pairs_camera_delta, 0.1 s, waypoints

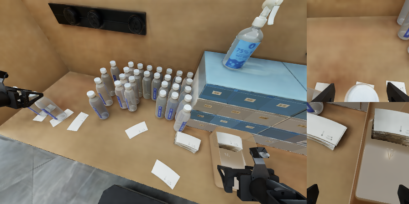R 276 230 369, -1 6 100, 100 3 1, 94. L -536 -37 486, 19 -27 94, 97 21 -13, 61. Base. Camera 571, 3 -62 -78

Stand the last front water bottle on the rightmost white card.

R: position x=+0 y=+0 z=+0 rotation rx=+0.1 ry=+0.1 rz=+0.0 grip=+1 | L: position x=-15 y=+7 z=-30 rotation rx=-0.4 ry=+0.0 rz=-0.1 grip=+1 | base forward=+0 left=+0 turn_left=-0.1
